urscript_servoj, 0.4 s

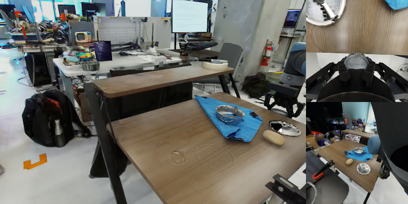R joints -224 -34 87 -143 -90 220, 589 -380 -31, 0 0 -100, 99 10 0, 61. Camera 275 434 340, 77 -47 -43, -50 -86 4
servoj([-3.9065, -0.6011, 1.5263, -2.5014, -1.5676, 3.8438])
rq_move(72)

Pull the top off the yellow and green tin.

servoj([-3.9047, -0.5850, 1.5232, -2.5066, -1.5672, 3.8471])
rq_move(190)
